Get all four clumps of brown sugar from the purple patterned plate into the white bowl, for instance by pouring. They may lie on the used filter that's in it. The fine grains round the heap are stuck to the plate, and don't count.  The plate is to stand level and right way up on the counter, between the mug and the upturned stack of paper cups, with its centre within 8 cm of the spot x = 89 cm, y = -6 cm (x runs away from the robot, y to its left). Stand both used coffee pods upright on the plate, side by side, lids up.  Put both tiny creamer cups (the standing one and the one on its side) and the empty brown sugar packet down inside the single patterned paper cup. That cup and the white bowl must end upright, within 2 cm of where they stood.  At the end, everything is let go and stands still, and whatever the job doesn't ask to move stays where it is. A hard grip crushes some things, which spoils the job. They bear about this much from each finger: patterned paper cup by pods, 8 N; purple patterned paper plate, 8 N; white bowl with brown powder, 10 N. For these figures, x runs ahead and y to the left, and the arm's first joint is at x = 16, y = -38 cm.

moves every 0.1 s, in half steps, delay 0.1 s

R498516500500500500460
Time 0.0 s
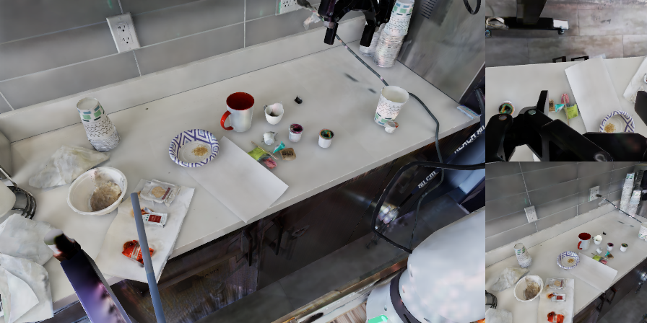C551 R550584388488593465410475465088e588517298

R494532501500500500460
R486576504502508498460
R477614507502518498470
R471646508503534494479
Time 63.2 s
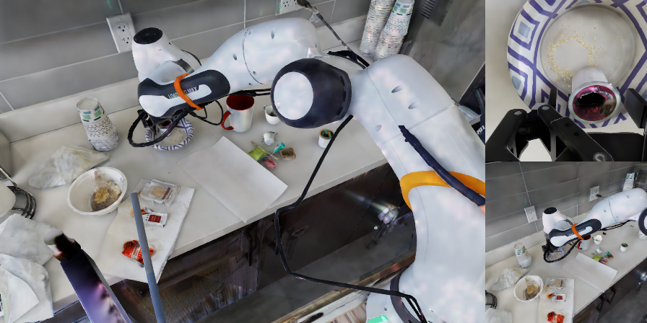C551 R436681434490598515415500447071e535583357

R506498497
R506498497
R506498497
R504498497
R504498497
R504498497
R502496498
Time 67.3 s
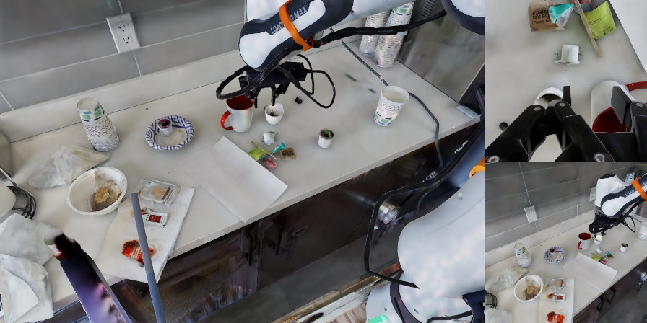C551 R518651424504600507401505486047e573529334

R510610497505494505500
R483586510506492503500
R470566520506492503500
R465538525506494503500
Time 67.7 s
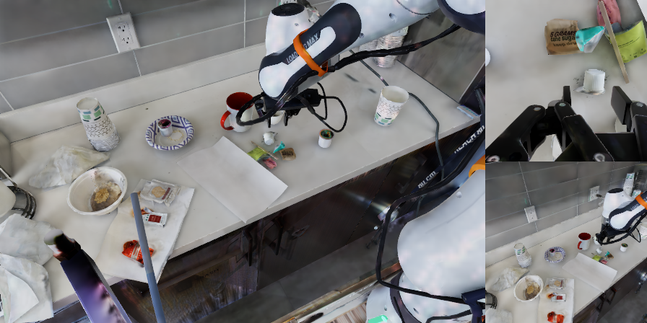C551 R525664420503600506401504487047e575530336

R463518525508494503500
R465506527508494503500
R465502527508494501500
R467502525508494501500
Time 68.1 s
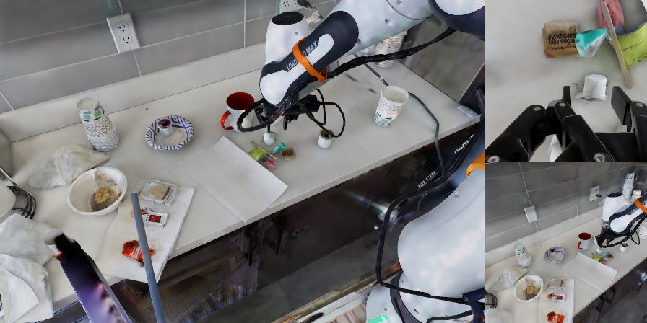C551 R525669420502600506401503486047e574531338

R467502527508494501500
R471504522506496501500
R478504519
R490506513
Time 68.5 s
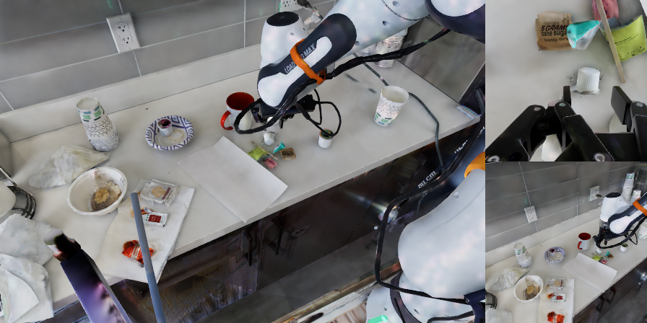C551 R522668422502600509401503484047e573532339

R497504508
R501502504
hold
R502496498
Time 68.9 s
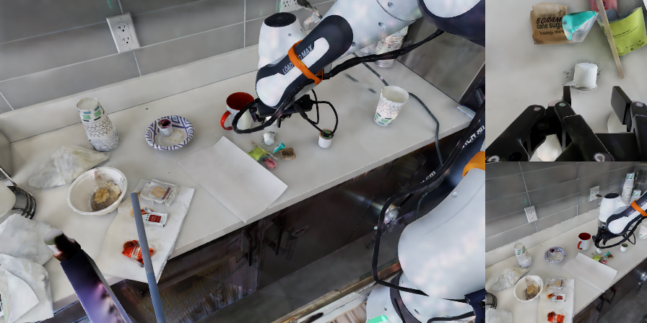C551 R521669424502600510401503484047e573533341

R501496496
R501496496
R501496496
R501496496
R501496496
R501496496
R501496496
R499512496496502501500
R499526494494502503500
R499546494490504503500
R497566494486504504500
R498568498486506504500
R495562505489506506500
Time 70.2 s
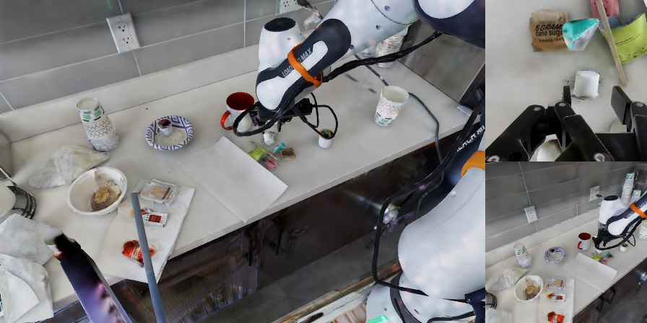C551 R522674422502600507401503485047e573535343

R491552509491506505500
R491546511491504505500
R489540510493504505500
R491538509493504505500
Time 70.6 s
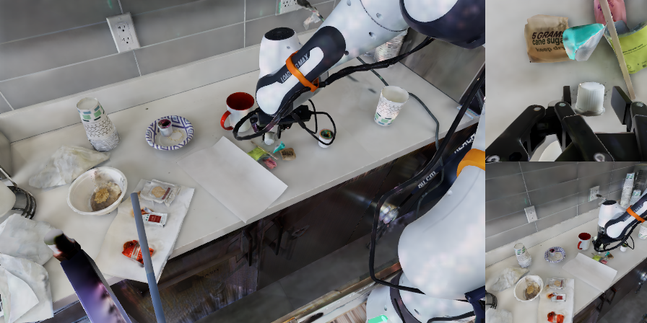C551 R522680422502600503401502486047e572539347

R491530507495504505500
R491522507495504505500
R491516507497502504500
R491512507
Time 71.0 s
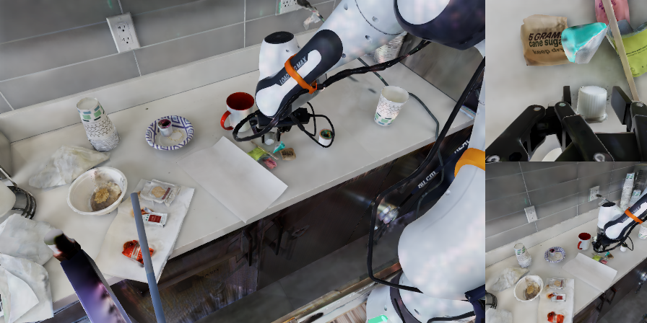C551 R522683422502600502401502486047e572541349

R493510507
R493510507
R495510505
R497510504
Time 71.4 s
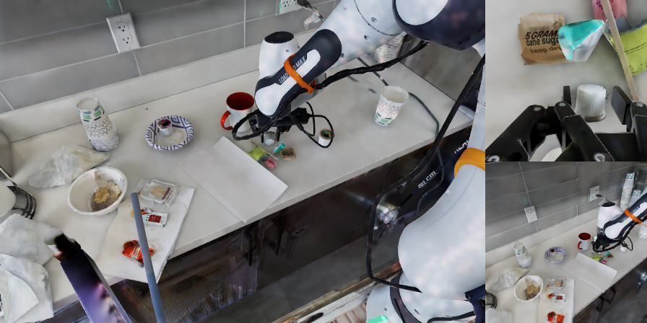C551 R521684422501600501401501488047e572541350

R498506502498500500460
R498502502500500500460
R498498500500500500460
R500498498500498500465
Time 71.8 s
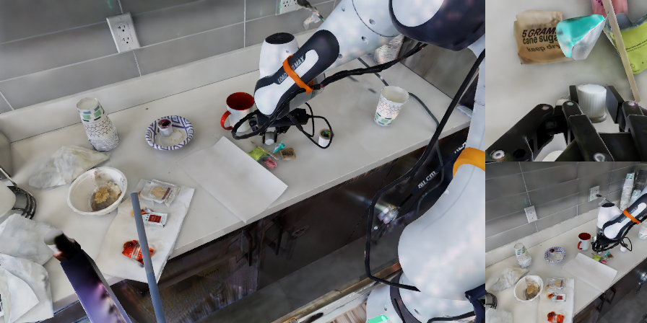C551 R521685423500600500401500488035e572542351

R500498498500500500470
R502498498500500500470
R502498498500500500470
hold
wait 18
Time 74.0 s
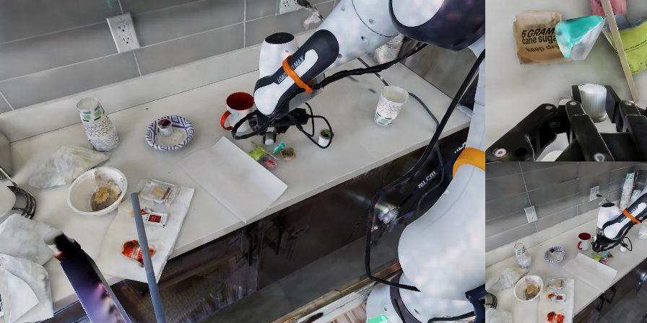C551 R521685423500600500401500487030e572542351

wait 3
R499484506502500500490
R495468511506500501490
R494424513506498501490
R494386513506498501490
R497354504
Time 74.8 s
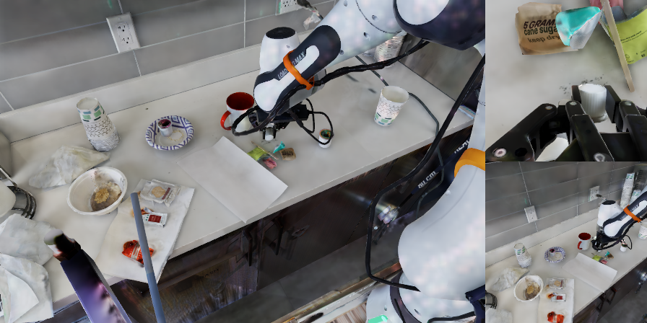C551 R520679425499600503401499487030e572539348

R503334496497500496490
R534336495495500495490
R559346500495500495490
R599382513497500494490
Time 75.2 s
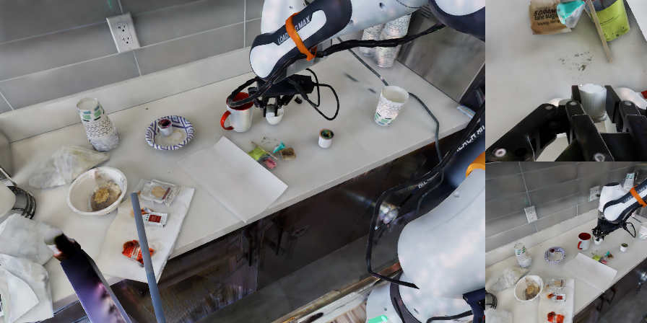C551 R521656427499600504401499487030e574531337

R628418523
R651458526497500494490
R661486529499500494490
R661500529
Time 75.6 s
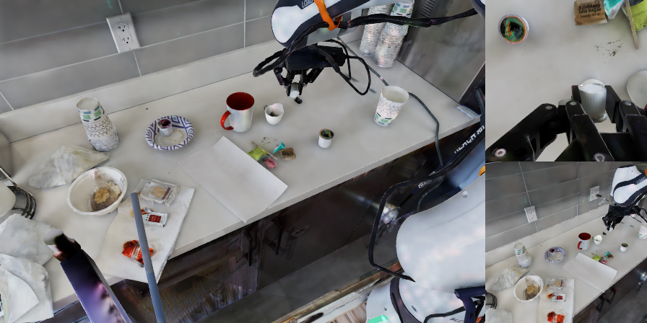C551 R539643431501600505401501488030e579525328

R657504529501498496490
R652502532504498497490
R650500534506498497490
R650500536506498497490
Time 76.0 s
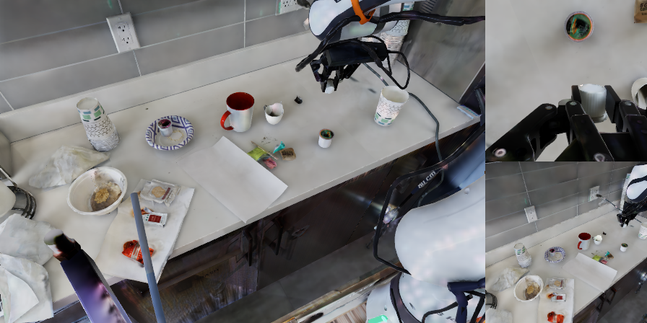C551 R562643435503600505401504488030e583525328

R650500538506498497490
R651500540506498497490
R649502545
R648504549
